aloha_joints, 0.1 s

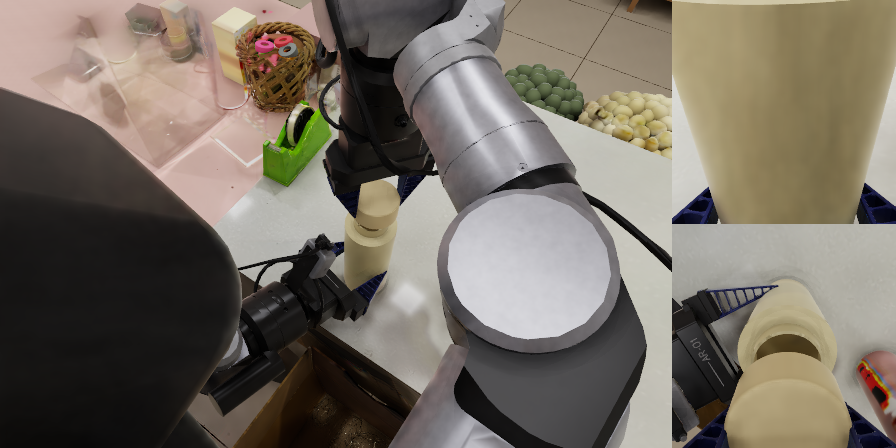R joints -119 -24 75 -56 -107 96 -89, 409 38 227, 3 4 -100, 87 -50 0, 61. L joints -40 35 -84 -117 -46 87 -6, 412 46 66, 98 -11 -17, -12 -99 0, 72. Camera 110 -165 716, 41 38 -83, 68 -74 0
[-0.701, 0.609, -1.459, -2.034, -0.810, 1.526, -0.108, 0.70, -2.070, -0.411, 1.318, -0.972, -1.866, 1.677, -1.547, 0.59]

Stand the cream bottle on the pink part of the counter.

[-0.701, 0.609, -1.459, -2.034, -0.810, 1.526, -0.108, 0.31, -2.059, -0.365, 1.328, -0.902, -1.856, 1.665, -1.573, 0.20]
